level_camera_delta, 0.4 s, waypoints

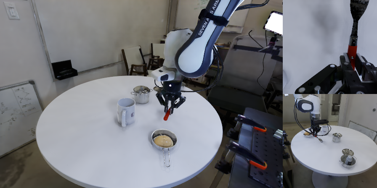R 139 366 534, 3 100 0, 92 -3 -40, 15. Camera 424, 2 47 88, 100 -4 0

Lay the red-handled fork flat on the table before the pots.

R560510445500484503485
